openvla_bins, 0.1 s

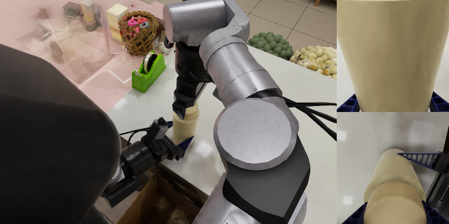R 55 -9 646, 6 58 81, -48 73 -49, 62. L 49 57 743, 75 -44 50, 65 63 -43, 73. Camera 716, 0 -55 -83

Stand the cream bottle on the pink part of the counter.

128 128 128 128 150 160 150 128 128 128 128 128 128 80
